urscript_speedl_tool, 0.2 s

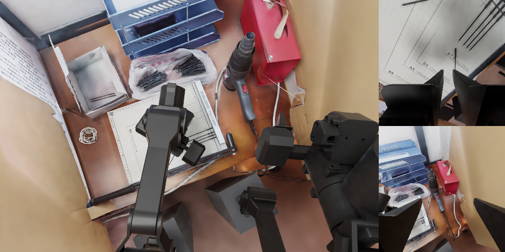R 201 404 106, 7 57 82, 100 1 -9, 86. L -54 707 116, -2 100 0, 85 2 -53, 15. Camera 809, 0 97 23, 100 0 0

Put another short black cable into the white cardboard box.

speedl(in_tool([0.000, 0.000, 0.000, 0.00, 0.00, 0.00]), a=5) # right
rq_move(0) # right
speedl(in_tool([-0.008, 0.067, -0.002, -0.01, 0.03, -0.19]), a=5) # left
rq_move(208) # left
